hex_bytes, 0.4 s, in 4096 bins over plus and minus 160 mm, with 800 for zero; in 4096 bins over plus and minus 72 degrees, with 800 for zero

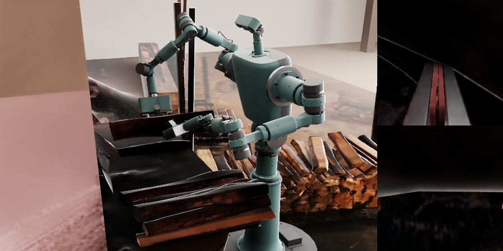R -147 726 1982, 16 86 -49, -95 0 -31, 86. L -105 734 1867, -65 51 56, 65 0 76, 0. Camera 823, 0 34 94, 100 0 0

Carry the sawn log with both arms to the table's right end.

7378087898078047ED00087A8838A3807804801FFF
